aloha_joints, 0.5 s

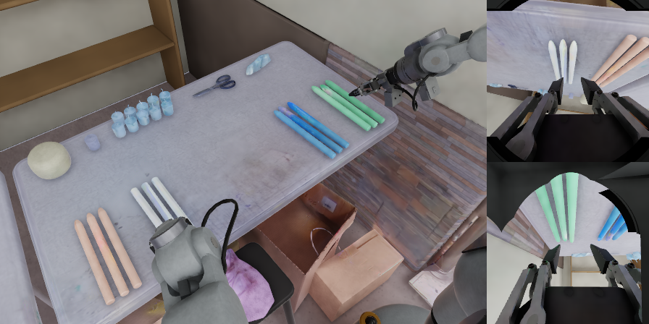R joints 78 64 -135 100 -25 8 -16, 637 -240 119, 63 5 -78, -7 100 1, 60. L joints -121 -9 158 -105 58 -41 24, 523 473 118, 63 -1 -78, -13 98 -12, 36. Camera 125 513 834, 52 -33 -79, -54 -84 -1
[-2.117, -0.151, 2.756, -1.837, 1.011, -0.709, 0.417, 0.36, 1.362, 1.125, -2.358, 1.743, -0.442, 0.143, -0.278, 0.61]

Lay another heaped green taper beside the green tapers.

[-2.117, -0.151, 2.756, -1.837, 1.011, -0.709, 0.417, 0.37, 1.367, 1.124, -2.360, 1.751, -0.444, 0.138, -0.281, 0.61]
